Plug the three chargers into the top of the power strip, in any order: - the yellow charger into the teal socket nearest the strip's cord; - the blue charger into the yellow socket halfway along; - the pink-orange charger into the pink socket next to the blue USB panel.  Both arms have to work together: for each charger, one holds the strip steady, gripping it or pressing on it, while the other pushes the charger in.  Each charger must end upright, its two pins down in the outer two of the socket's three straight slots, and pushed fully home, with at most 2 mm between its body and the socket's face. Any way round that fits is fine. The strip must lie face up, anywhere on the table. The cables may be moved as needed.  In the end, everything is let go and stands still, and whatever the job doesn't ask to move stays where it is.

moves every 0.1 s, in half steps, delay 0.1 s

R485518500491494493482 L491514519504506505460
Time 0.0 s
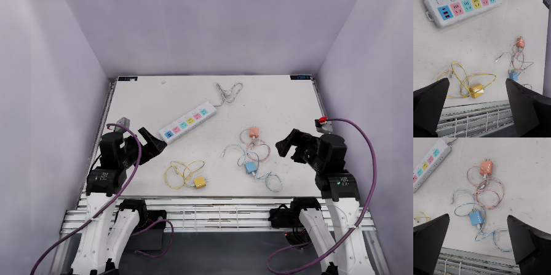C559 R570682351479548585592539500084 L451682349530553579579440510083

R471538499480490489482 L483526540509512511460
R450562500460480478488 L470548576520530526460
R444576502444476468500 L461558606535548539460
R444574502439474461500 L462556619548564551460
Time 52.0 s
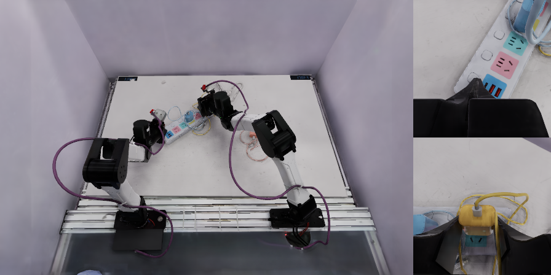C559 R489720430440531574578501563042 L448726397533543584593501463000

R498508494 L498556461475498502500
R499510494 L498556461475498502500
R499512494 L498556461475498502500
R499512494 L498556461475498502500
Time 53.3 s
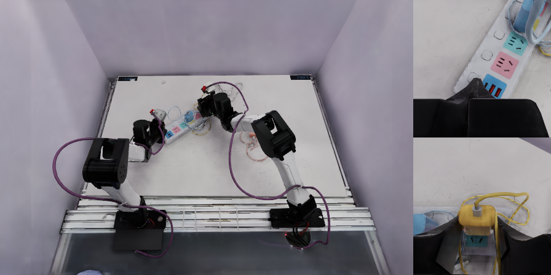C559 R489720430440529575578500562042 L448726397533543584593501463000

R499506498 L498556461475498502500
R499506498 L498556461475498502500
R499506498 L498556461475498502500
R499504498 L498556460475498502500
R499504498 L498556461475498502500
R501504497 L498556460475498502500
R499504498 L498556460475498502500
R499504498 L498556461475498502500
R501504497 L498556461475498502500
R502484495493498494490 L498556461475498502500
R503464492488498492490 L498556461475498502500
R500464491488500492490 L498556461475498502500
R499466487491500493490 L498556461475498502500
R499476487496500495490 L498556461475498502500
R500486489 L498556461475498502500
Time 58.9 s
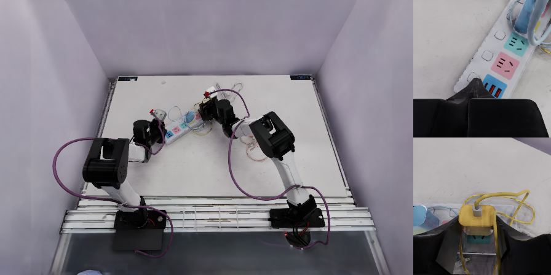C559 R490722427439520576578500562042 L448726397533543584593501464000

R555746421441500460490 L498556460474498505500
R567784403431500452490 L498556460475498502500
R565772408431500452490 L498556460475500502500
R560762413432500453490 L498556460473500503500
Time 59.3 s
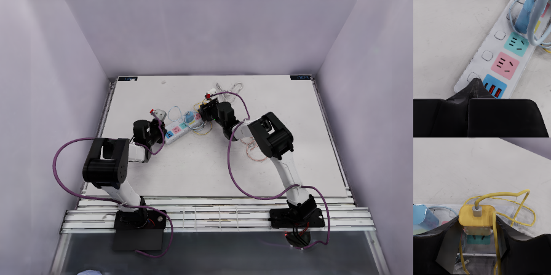C559 R490722427438516577578500563042 L448726397533543584593501464000

R538678446453500466490 L498556460473500503500
R513594479472500482490 L498556461473500503500
R505546491484500487490 L498556460475500502500
R496500506496500495490 L498556460473500503500
R497506503493500494490 L498556460473500503500
R497510503493500494490 L498556461475500502500
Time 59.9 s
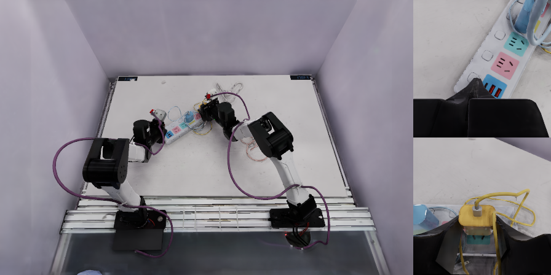C559 R490722427438515577578500563042 L448726397533543584593501464000

R497512503493500494490 L498556461475500502500
R499512503493500494490 L498556460473500503500
R497512503493500494490 L498556461473500503500
R499512503493500494490 L498556461475500502500
R499512503493500494490 L498556460475500502500
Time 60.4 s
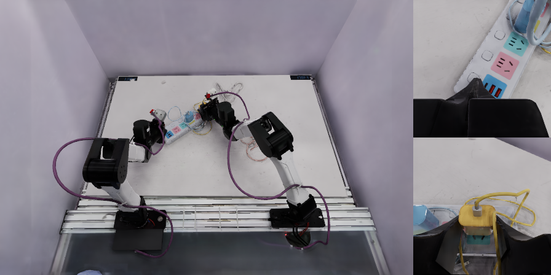C559 R489722428438516577578500563042 L448726397532543584593501464000

R500512500494500496490 L498556460473500503500
R502512499 L498556460473500503500
R501512497 L499556459473500503500
R503510497 L500556461475500502500
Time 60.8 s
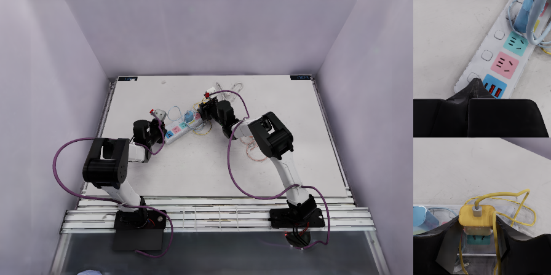C559 R489722428438517577578500563042 L448726397532543584593501464000

R503510497 L499556459473500503500
R507540491490500491490 L498556460473500503500
R513568484484500487490 L498556461475500502500
R523616468473500479490 L498556461475500502500
R534664453461500471490 L500556461475500502500
R550716430448500461490 L498556460475500502500
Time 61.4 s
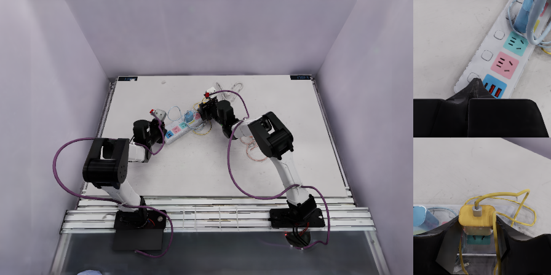C559 R489722428438518577578500563042 L448726397532543584593501464000

R564766407436500454490 L498556460473500503500
R580806384424500446490 L500556461475500502500
R597846362412500438490 L498556461475500502500
R601850356411500436490 L498556461475500502500
R600844354411500436490 L498556460475500502500
R600842354408500435490 L499556459473500503500
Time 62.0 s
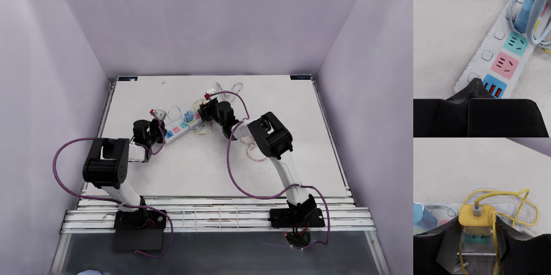C559 R489724428438517577578500563042 L448726397532543584593501464000

R600842354408500435490 L500556461473500503500
R578782388424500446490 L498556460473500503500
R555724421442500458490 L498556460475500502500
R535650450460500469490 L499556459473500503500
R516584476477500482490 L499556459473500503500
R508536488489500490490 L498556460473500503500
R498490501499500498490 L499556459473500503500
R498492501 L499556459473500503500
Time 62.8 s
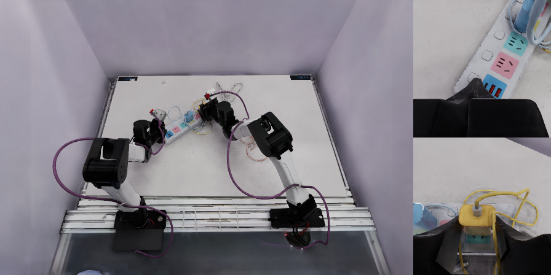C559 R489724428438518577578501563042 L448726397532543584593501464000

L499556459475500502500
L499556459473500503500
L498556461475500502500
L498556460473500503500
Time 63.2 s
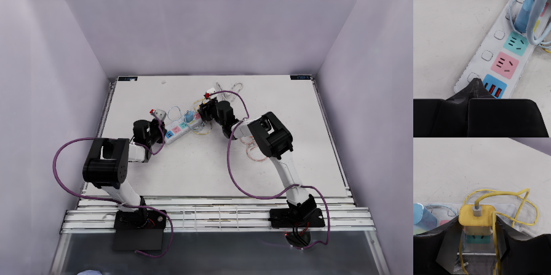C559 R489724428438519576578501563042 L448726397532543584593501464000

L500556461475500502500
L499556459473500503500
L498556460473500503500
L498556460473500503500
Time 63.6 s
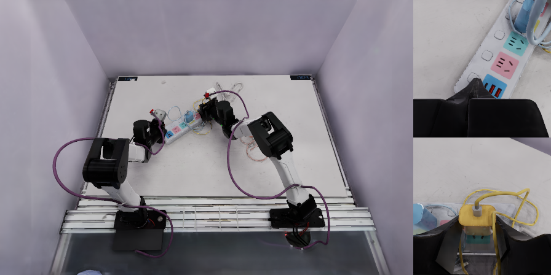C559 R489724428438519576578501563042 L448726397532543584593501464000

L499556459473500503500
L498556460473500503500
L498556460475500502500
L498556460473500503500
L499556459473500503500
R500498500502500499521 L500556461475500502500
R500498500502500499521 L498556460473500503500
R500498500502500499520 L498556460473500503500
R500492500 L498556460473500503500
R500492500 L498556460473500503500
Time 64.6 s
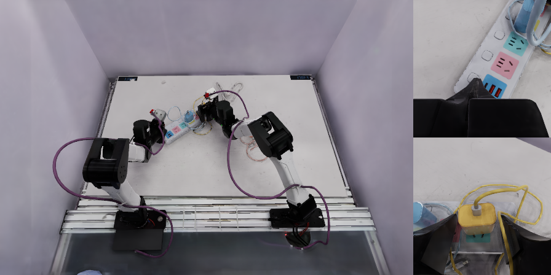C559 R489724428439520576578501563062 L448726397532543584593501464000

R500494500 L499556459475500502500
R500494500 L499556459473500503500
R515488480 L498556460473500503500
R530482463 L498556460473500503500
R555460430499500498500 L499556459473500503500
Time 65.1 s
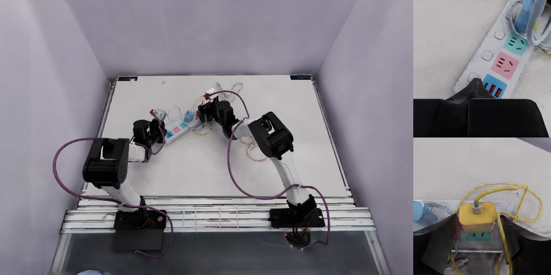C559 R490724426439521576578500563062 L448726397532543584593501464000

R569438413499500498500 L499556459473500503500
R569404413483500486500 L498556460473500503500
R560376423469500474500 L498556460473500503500
R547372447452500460500 L499556459473500503500
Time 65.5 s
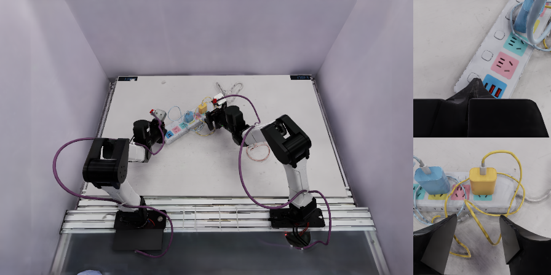C559 R500717412440530574578500563062 L448726397532543584593501464000

R543398453437500447500 L498556460473500503500
R544440457423500438500 L498556460473500503500
R558490442409502426500 L498556460473500503500
R602540423402514431500 L499556459473500503500
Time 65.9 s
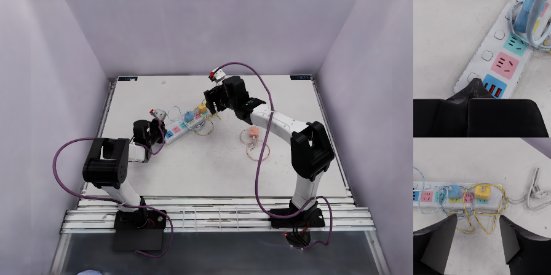C559 R502687409445549567577499564062 L448726397532543584593501464000

R637570414401526438500 L498556460473500503500
R674600413401546449500 L498556460473500503500
R689606428409564461500 L499556459473500503500
R680606457419578470500 L499556459473500503500
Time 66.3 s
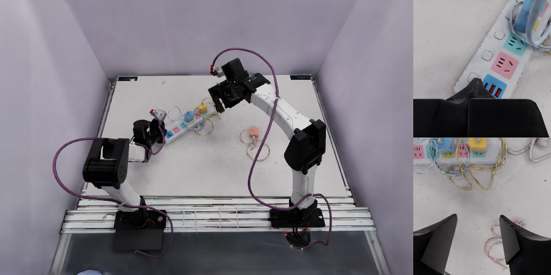C559 R517688400465582545582503557062 L448726397532543584593501464000

R656602473429582477500 L498556460473500503500
R633604486434582479500 L498556460473500503500
R620606491437582481500 L498556460475500502500
R597602497444574483500 L498556461475500502500
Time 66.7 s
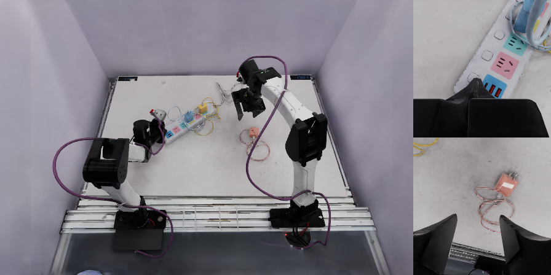C559 R540702396489597522597506522062 L448726397532543584593501464000

R579598496452566484500 L499556459473500503500
R550580495467548488500 L499556459473500503500
R531564497476534491500 L498556460473500503500
R520542500487522495500 L498556460475500502500
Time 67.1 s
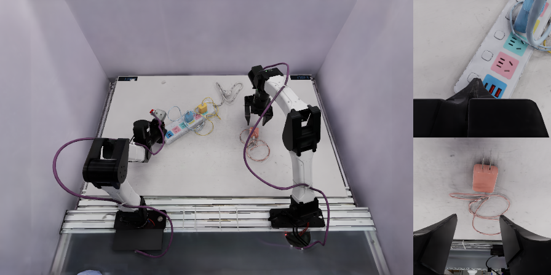C559 R551713395498600504600502496062 L448726397532543584593501464000

R515534500491516493500 L498556460473500503500
R513532499491512495500 L498556460473500503500
R513532499491510495500 L499556459473500503500
R514532498491510493500 L499556459473500503500
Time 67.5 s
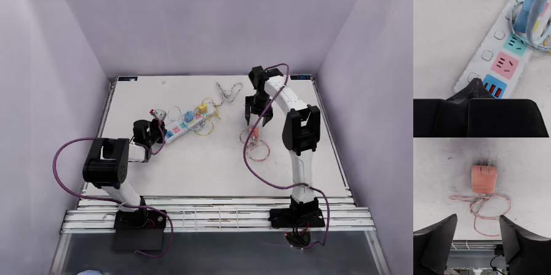C559 R551715396498600503600502491062 L448726397532543584593501464000

R514532496489510494500 L498556460473500503500
R514530496491508493500 L498556460473500503500
R513520499494506496500 L498556460473500503500
R509506500 L499556459473500503500
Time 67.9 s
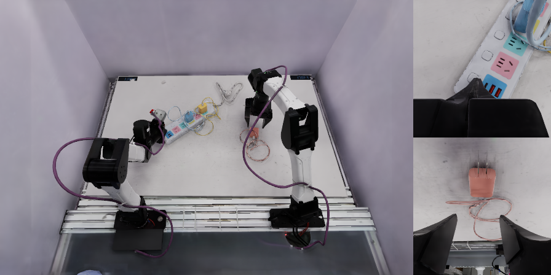C559 R552718395500600500599500488062 L448726397532543584593501464000

R505496502 L499556459473500503500
R502496499 L498556460473500503500
R499496498 L498556460475500502500
R499496498 L499556459473500503500
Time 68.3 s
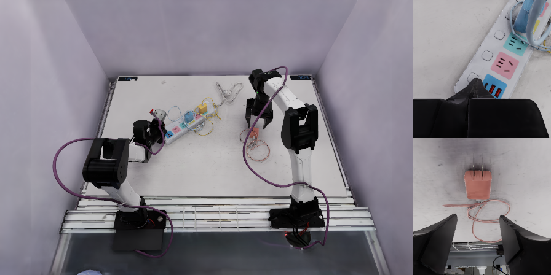C559 R553719396501600499599499486062 L448726397532543584593501464000

R499510498500500500505 L498556460473500503500
R499524498500500500505 L498556460473500503500
R499546498 L499556459473500503500
R499556503 L499556459473500503500
R496556511507502501500 L498556460473500503500
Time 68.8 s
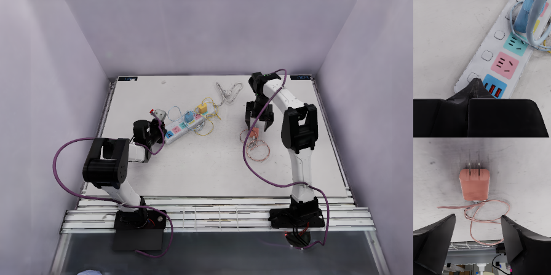C559 R554722393502600495599498486066 L448726397532543584593501464000

R495540518510502502500 L498556460473500503500
R494534520510502502500 L500556461475500502500
R494530520510500502500 L499556459473500503500
R494532516508500503500 L498556460473500503500
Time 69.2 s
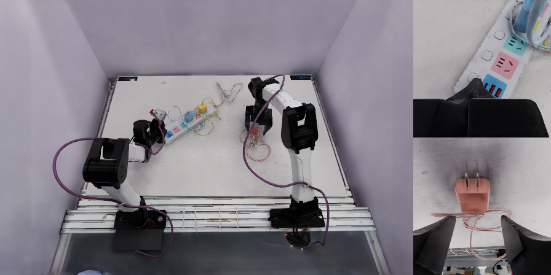C559 R554728393502600495599497485066 L448726397532543584593501464000

R497534512 L498556460473500503500
R495532513 L499556459473500503500
R495530513 L499556459475500502500
R496532511 L498556460473500503500
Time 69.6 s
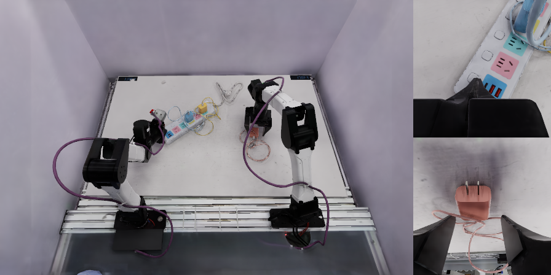C559 R554732393501600497599498485066 L448726397532543584593501464000

R495534509 L498556460473500503500
R495528509 L499556459473500503500
R496524511 L498556460473500503500
R497520508 L498556461475500502500
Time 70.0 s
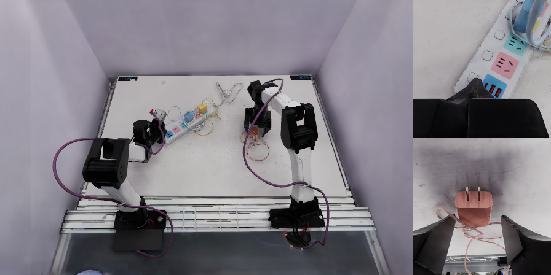C559 R554734394501600497599498485066 L448726397532543584593501464000

R497518508 L499556459473500503500
R497518508 L499556459473500503500
R496516506 L498556460473500503500
R498516505 L498556460473500503500
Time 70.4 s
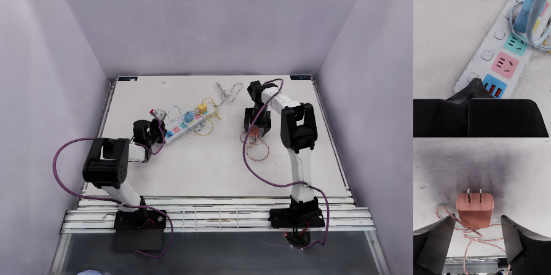C559 R553734394501600498599499485066 L448726397532543584593501464000

R497510503 L499556459475500502500
R499504503 L499556459473500503500
L498556460473500503500
L498556460473500503500
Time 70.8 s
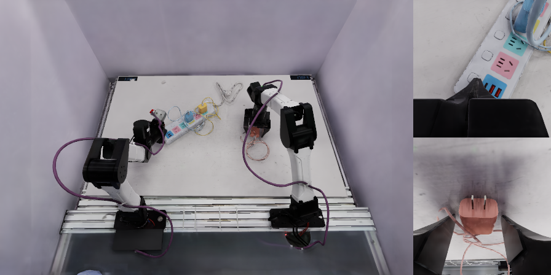C559 R553736395501600499599499485066 L448726397532543584593501464000

L498556460473500503500
L499556459473500503500
R499498498498500501460 L499556459473500503500
R499498498498500501460 L498556460473500503500
R499498498500500500460 L498556460473500503500
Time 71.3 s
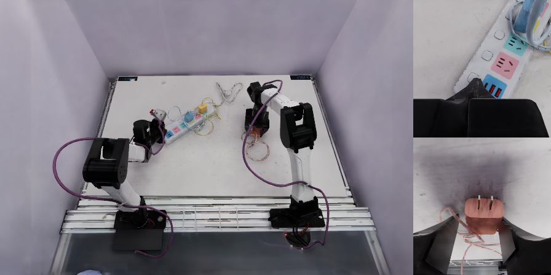C559 R553736395500600499599500485050 L448726397532543584593501464000

R506500499500500496460 L499556459473500503500
R508500499499500494460 L499556459473500503500
R509500500499500494460 L498556460473500503500
R509500500 L498556460473500503500
